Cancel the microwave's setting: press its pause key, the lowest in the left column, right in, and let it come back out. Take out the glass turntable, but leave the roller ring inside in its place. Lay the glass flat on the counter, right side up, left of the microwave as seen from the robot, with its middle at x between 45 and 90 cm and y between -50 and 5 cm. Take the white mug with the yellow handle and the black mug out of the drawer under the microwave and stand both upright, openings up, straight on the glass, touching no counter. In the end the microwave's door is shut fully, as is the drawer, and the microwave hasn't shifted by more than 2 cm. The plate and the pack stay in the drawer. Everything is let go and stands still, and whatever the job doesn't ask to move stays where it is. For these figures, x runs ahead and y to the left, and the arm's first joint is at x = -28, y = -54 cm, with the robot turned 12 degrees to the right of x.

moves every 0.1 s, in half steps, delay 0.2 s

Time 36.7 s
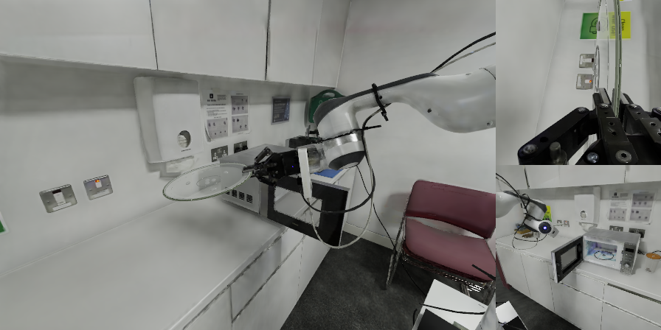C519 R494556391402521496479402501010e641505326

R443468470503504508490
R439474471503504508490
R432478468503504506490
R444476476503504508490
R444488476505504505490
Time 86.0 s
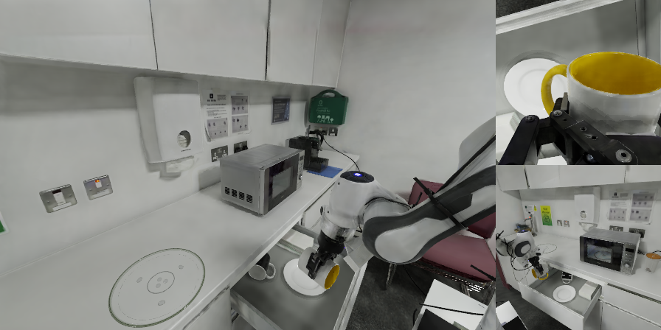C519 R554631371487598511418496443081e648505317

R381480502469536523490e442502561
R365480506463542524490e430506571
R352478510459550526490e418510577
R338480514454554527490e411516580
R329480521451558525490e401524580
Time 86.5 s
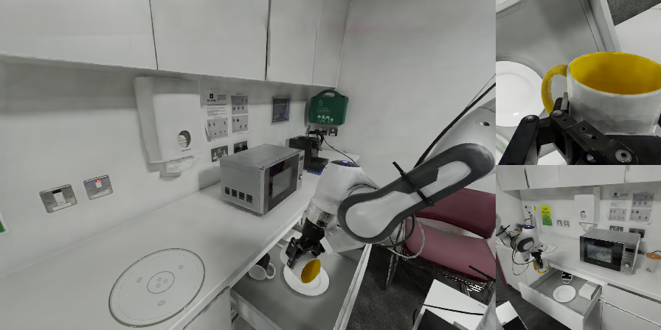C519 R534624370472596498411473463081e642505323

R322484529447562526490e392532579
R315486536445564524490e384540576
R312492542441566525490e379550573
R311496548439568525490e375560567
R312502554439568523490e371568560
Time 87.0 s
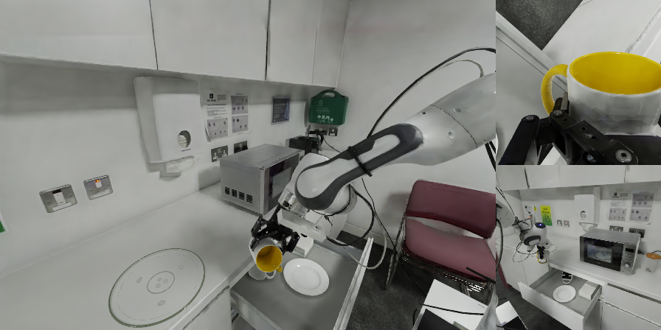C519 R504616373449584482414450507081e627509334

R312508556438566521490e370578552
R317514558438564521490e369586544
R320520557438562521490e372594535
R326526554440560521490e375602527
R334530551442558521490e379608518
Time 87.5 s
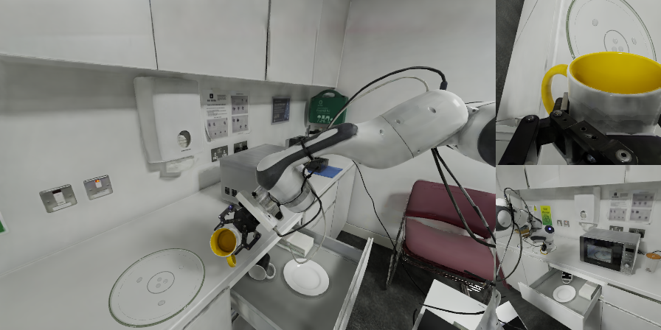C519 R473611380427564477436448557081e609519341

R342534542442554521490e384612511
R351536534444548520490e391616504
R360540525446544518490e400618497
R371542517450540518490e408618492
R382542508452536515490e417618488
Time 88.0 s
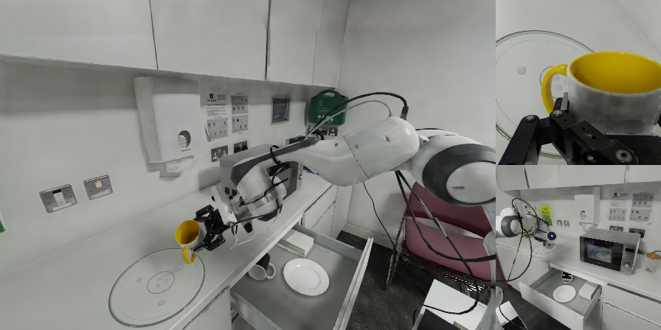C519 R446609383411543482465464587081e592534342

R393544500454530515490e425616487
R404546494458526514490e435612485
R418546490459522512490e443606486
R429548488463520510490e452598487
R442550489467516507490e460590490
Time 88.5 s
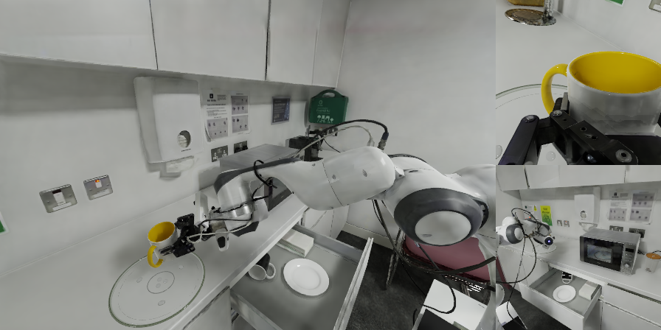C519 R427608378404525487483484597081e581548338

R454550493470514504490e467580493
R465550499476512500490e473568496
R479550509481510497490e480556499
R489550518485508494490e484544502
R498550525489508494490
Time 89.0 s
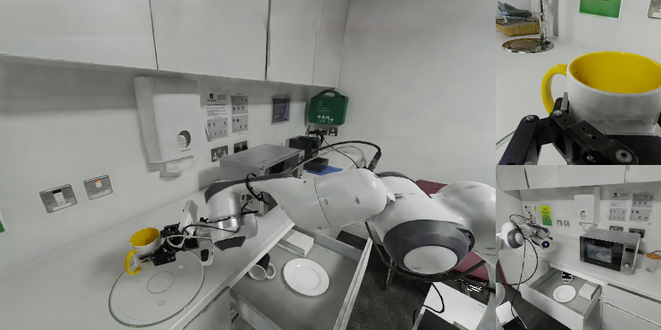C519 R418608372402516488487496599081e577557335

R502550526491508491490
R504552526491508491490
R506552523491508491490
R505548521493508491490
R502534516495506493490
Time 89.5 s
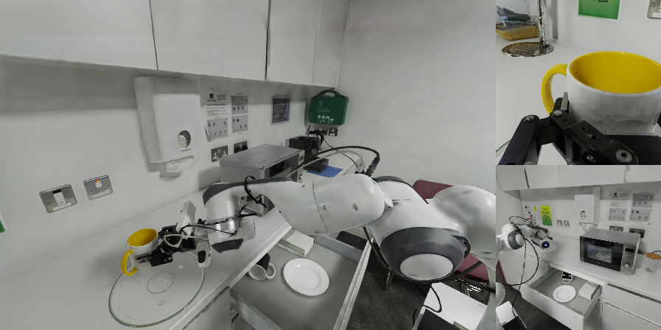C519 R417610373402516489488498599081e576560335

R501516510497504496490
R499500506
R501492504
R501492504
R502496502
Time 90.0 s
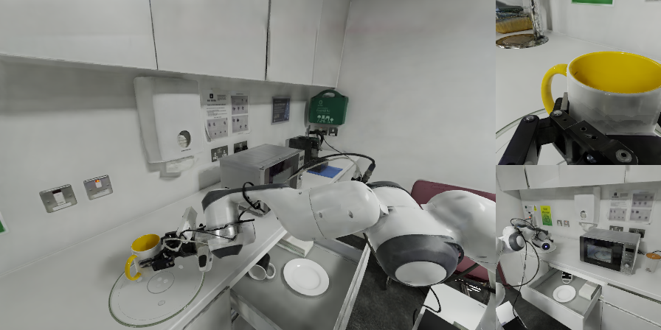C519 R417615375402518491491501600081e575563336

hold
R504502497
R504502497
R504502497
R504502497
R504502497
R504502497
R504502497
R504502497
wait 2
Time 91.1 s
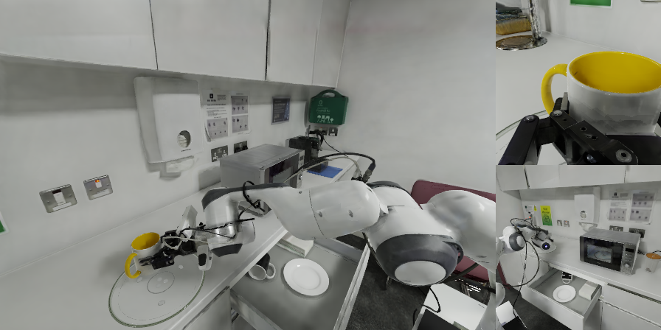C519 R417615375402518491491501600081e575563336

R502496498
R502496498
R502496498
R502496498
hold
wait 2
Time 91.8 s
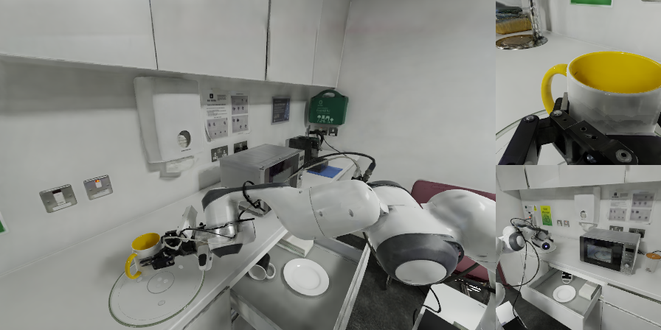C519 R418615375402518491491501600081e575562336

hold
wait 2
R500512500
R500524500
R500530502
R498526502
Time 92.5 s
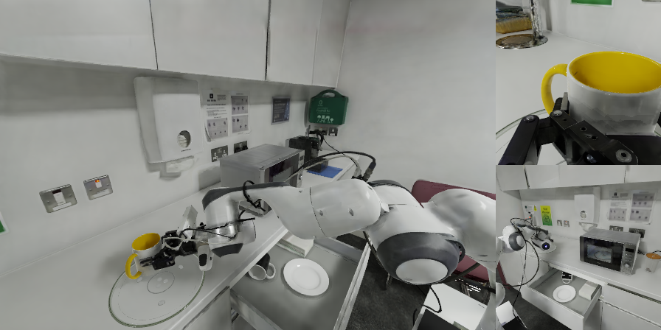C519 R418616375402519491491500600081e575562336

R497524505
R495524505
R493524505497502505490
R493526505497502505490
R493528505497502505490
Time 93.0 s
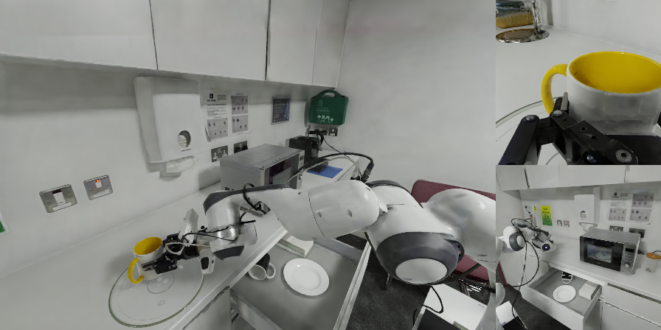C519 R419619374402520490490500599081e575562336

R493524505497502505490
R493516507497504505490
R491510507499504504490
R491508507
R491508505
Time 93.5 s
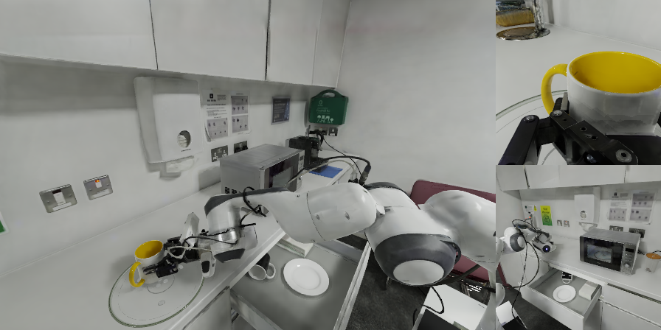C519 R419622374402519490490501599081e575564336

R491508505
R491508505
R493508505
R492508503
R497508505
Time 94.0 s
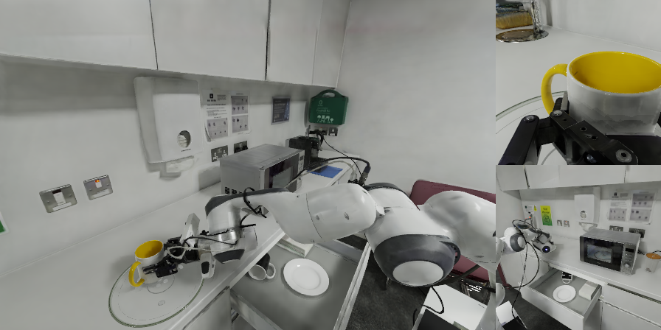C519 R419622375402518491491501600081e574564336

R498508502
R500508502
R502508502
R502508502
R504510501
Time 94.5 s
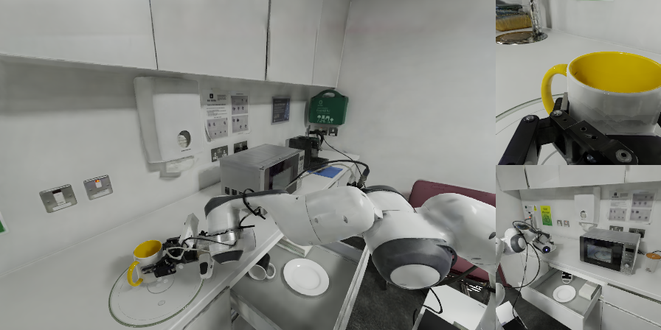C519 R418622375402517491491501600081e574566337

R504510501
R502504500500500498514
R500498500500500498506
R500498500500500498506
R500496498
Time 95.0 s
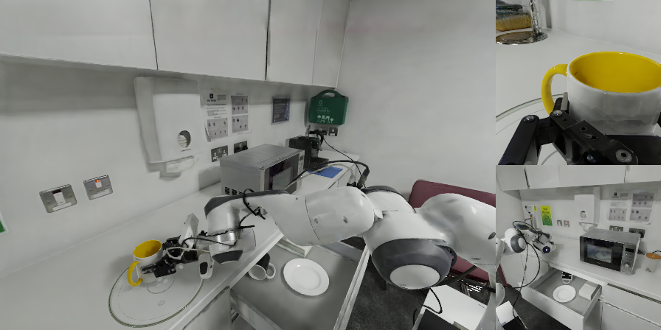C519 R418622375402517491491501600086e574566337

R512488496
R524480496
R538478496
R550474497
R568462496
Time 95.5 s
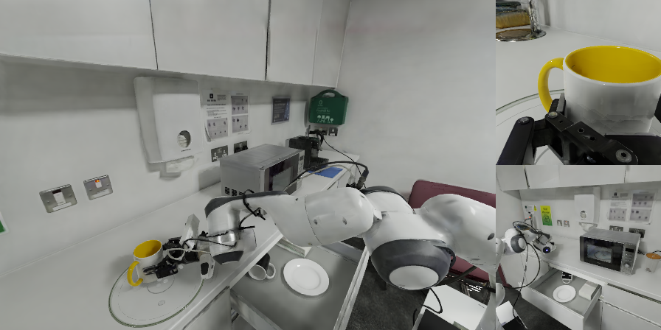C519 R419624376402518492492501600087e574564337

R582452496
R600446493
R614442489
R623442484
R604450478
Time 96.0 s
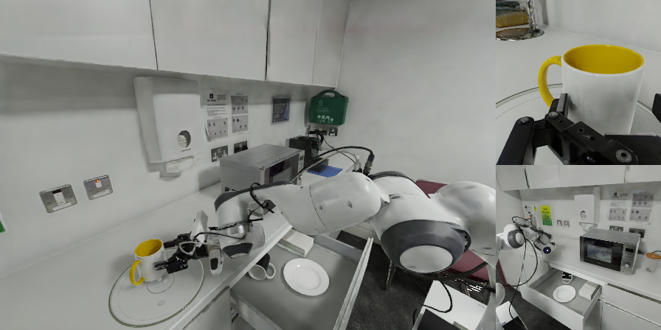C519 R428620379402518492492500600087e578554336

R609460472498498498500
R614472467
R624478465499500496500
R606480464
R609480461
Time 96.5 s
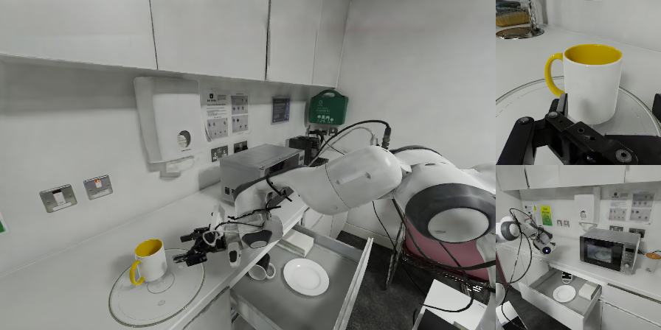C519 R443617380402521494494501600087e586539336

R613480459498498498500
R623484459500500498500
R606480462
R608478462500500500500
R611480459500498500500
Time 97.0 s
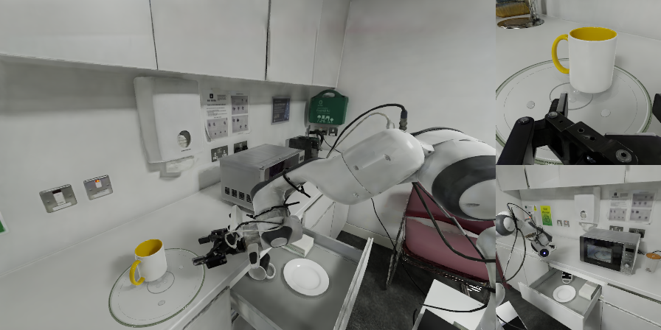C519 R458619379403525496496501600087e594529335

R621482460500500498500
R604480462
R606480464498500500500
R608484466500500500500
R618488466500500498500
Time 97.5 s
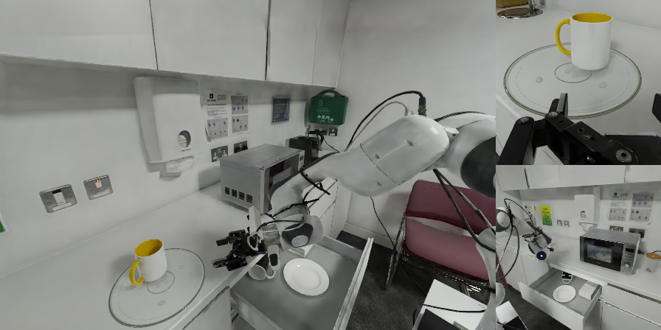C519 R473620379404528499499500600087e603521334

R600486465
R601488471498500498500
R604492478500500498500
R611498485499502496500
R594494482
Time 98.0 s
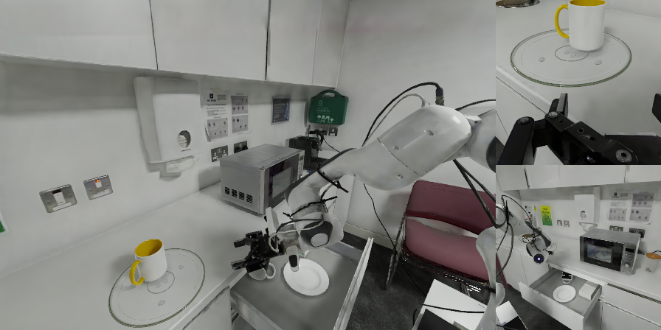C519 R487622379405532501502501600087e611516333

R594498490499502496500
R592504496499502494500
R600512507499504490500
R585508501499502492500
R582510506499502492500
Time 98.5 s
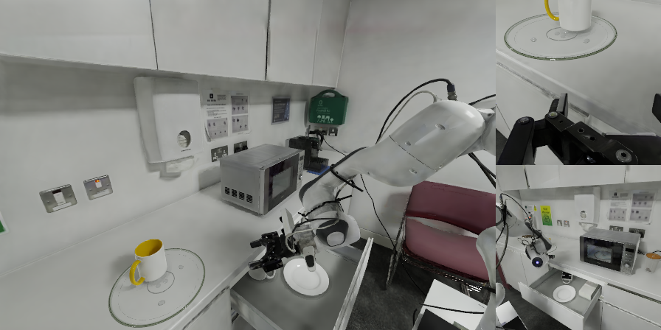C519 R501627384407537506507501600087e616513334

R582516510499500490500
R588522517498502486500
R572516509499500490500
R571516512496502488500
R573520513496502488500
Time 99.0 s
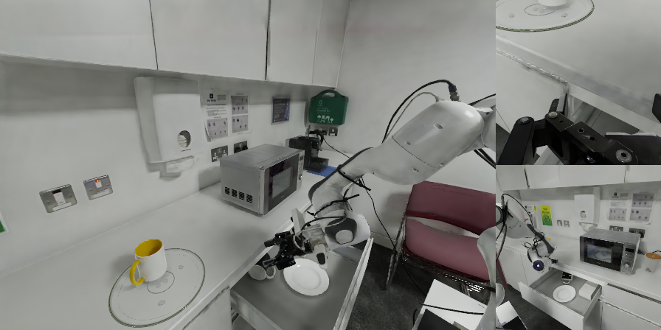C519 R513633392411544512513500599087e619512336

R578526519496504486500
R564520511494502489500
R565524513492502489500
R567530516492502487500
R574538523492504485500
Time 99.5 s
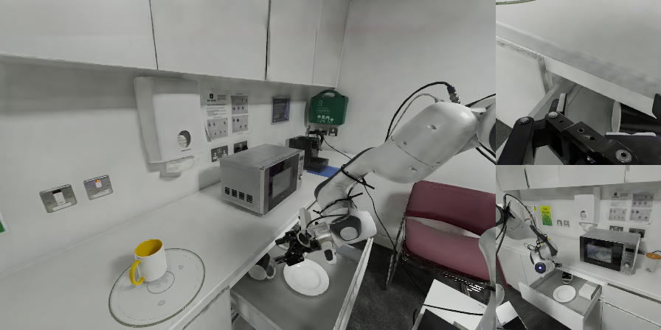C519 R524638400415550517519499598087e619512338

R561532513492504489500
R559538513492504489500
R557544516492504487500
R562552521492504485500
R551540515492504489500
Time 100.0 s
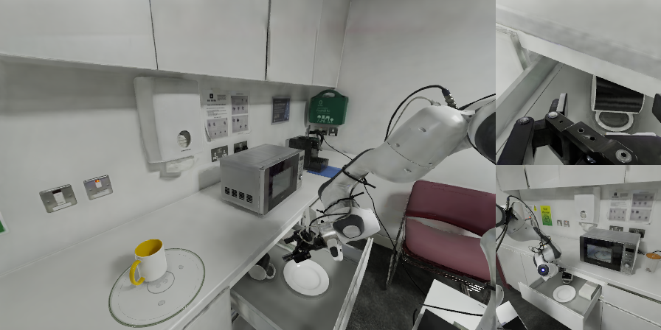C519 R534645408420556521524498597087e618514340

R532552513492502489500
R514564514493502491500
R505578518493502491500
R500566510493500495500
R483572507493500497500
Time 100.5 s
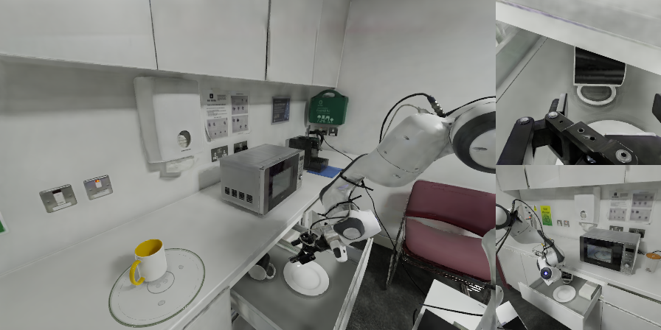C519 R541654415426563524528497596087e612518343

R470574502494500501500
R462574500494500503500
R461568496492500503500
R465560493494498503500
R469548495495500505500
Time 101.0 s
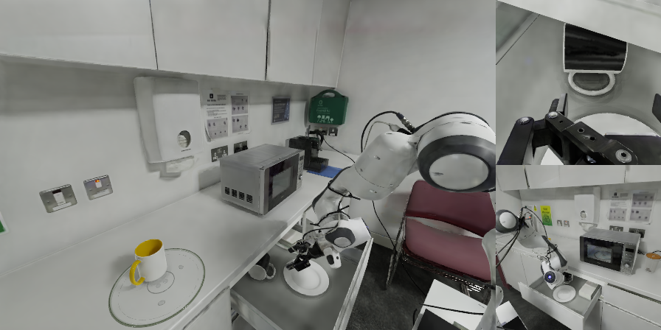C519 R538668418428565523529497596087e601527346

R473536494495500505500
R476528491495500505500
R480520491495500505500
R480514489495500507500
R482512487493500507500
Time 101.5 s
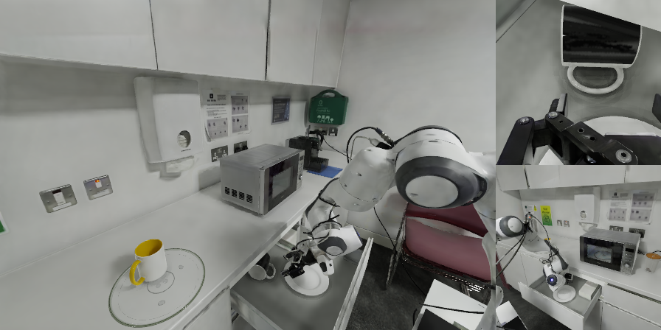C519 R535676420428566523528497596087e594534348

R484510486493500507500
R484510486495502505500
R486506486495502505500
R487502484495500505500
R491498483495500505500
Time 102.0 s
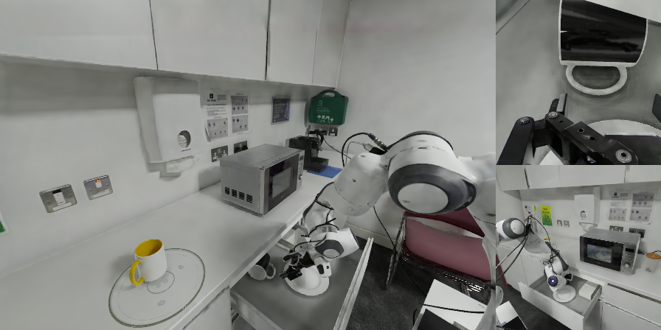C519 R533679420428565523528497596087e592537349

R493494483495500505500
R493492483495500505500
R493492483495500505500
R494490485495500505500
R496490488497500505500
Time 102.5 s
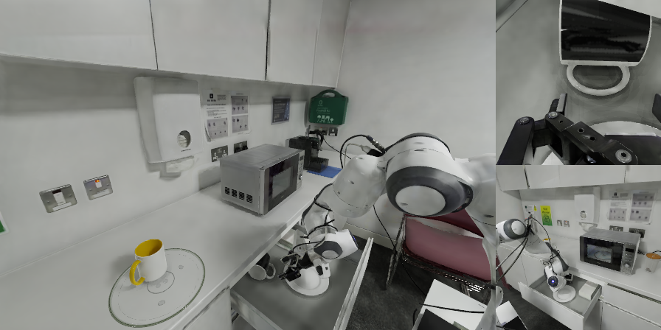C519 R532680420428565522528498596087e591538349

R499488492
R501488496
R503490495
R505494493
R507498493
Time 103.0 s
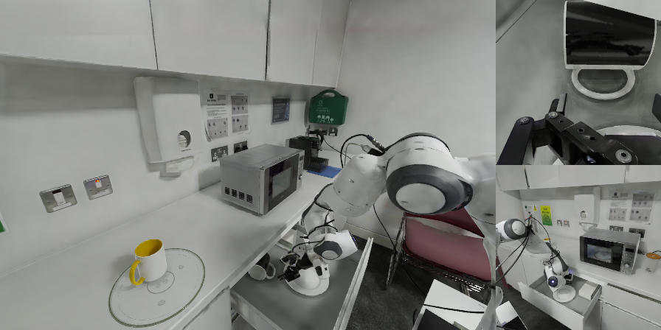C519 R531679419427564522528500596087e592538350

R505500493
R503502495
hold
hold
hold
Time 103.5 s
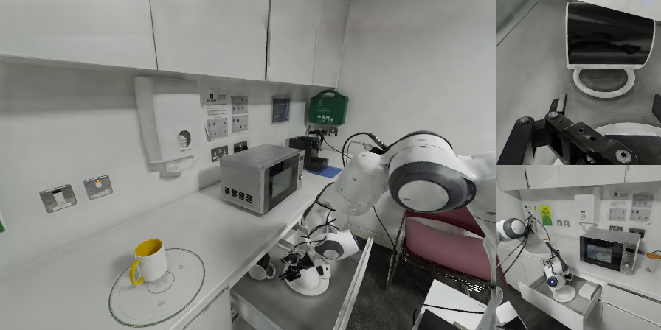C519 R532679418426564522529500596087e592537350

hold
R486506504
R475510506500500500500
R467518509
R466524513
R468532517
R478532517
R481534519499504496500
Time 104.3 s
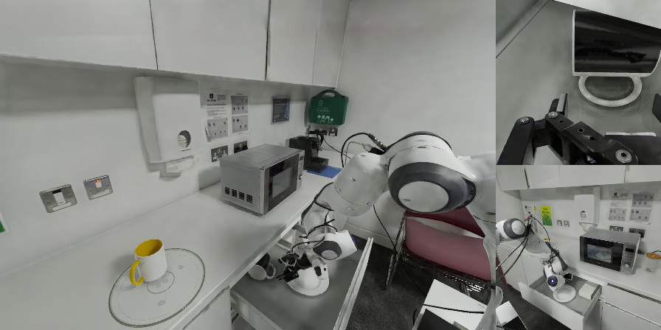C519 R528679418425563521527501596087e592537350

R481534519499506496500
R479534519499506496500
R479534519499506496500
R481534519499508496500
R485530518499508496500
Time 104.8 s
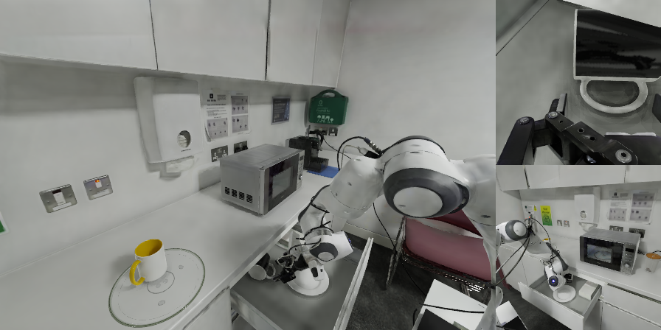C519 R525681418425563520526500597087e590540350

R489528518499508496500
R492524517499508496500
R494522517497508496500
R494520515497508496500
R494520515499508496500
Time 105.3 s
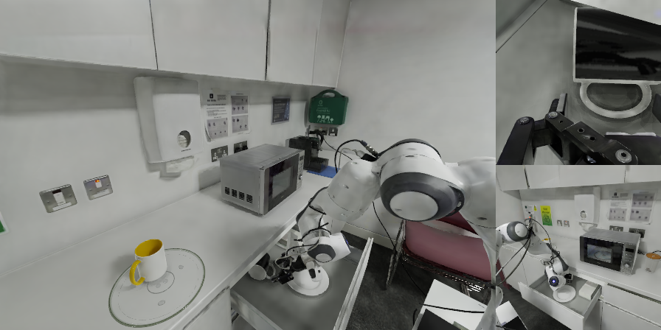C519 R524682419425563520526500597087e588542350

R494518513499506496500
R495516507
R498510502
hold
hold
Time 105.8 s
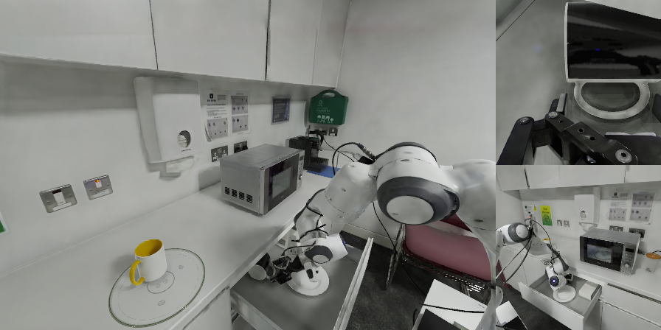C519 R523685420427564522529500596087e587544351

R500494498
R500494498
R502494498
R502494498
R502494500
R502494500
R502494500
R502494500
R502494500
R502496500
R504496497
R504498497
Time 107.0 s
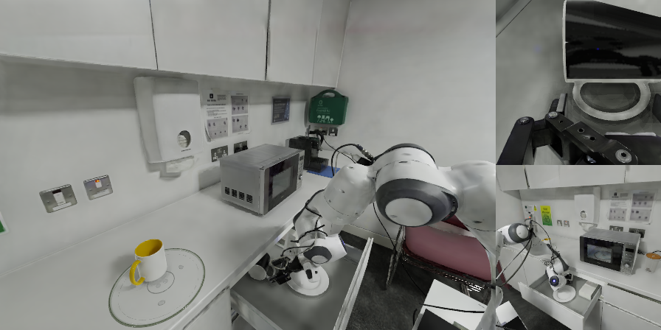C519 R523685421427564522529500596087e587545351

R503500495
R503500495
R502500498
hold
hold
hold
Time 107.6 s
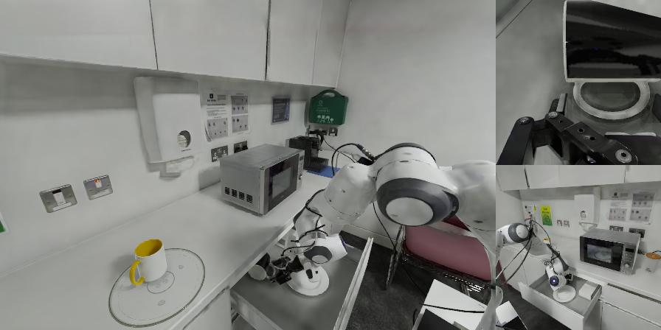C519 R524685420427565522529500596087e587544350

R500500500500500500460
R500500500500498500460
R500500500500498500460
R500502498500498500460
R497502496500498500460
R498502498500498500460
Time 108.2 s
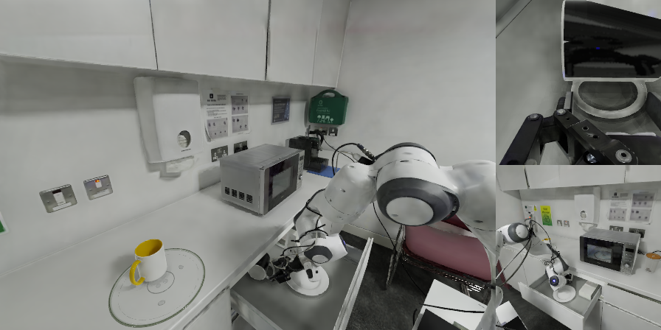C519 R524685421427565523530500596076e587544350

R498502498
R498502498
R498502498
R500502498
R499500480500490500490
R498500462500480500490
R499500441500472502490
R503500425498466502490
R506500416500464502490
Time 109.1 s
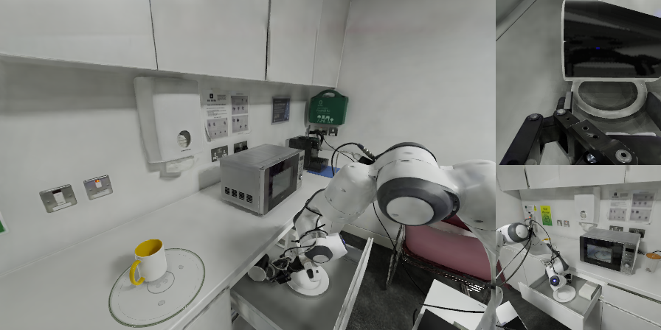C519 R523685418426565518523500597076e587543350

R507500414500462502490
R512500415500460502490
R516500421500460500490
R526500429502460502490
R535500436502460502490
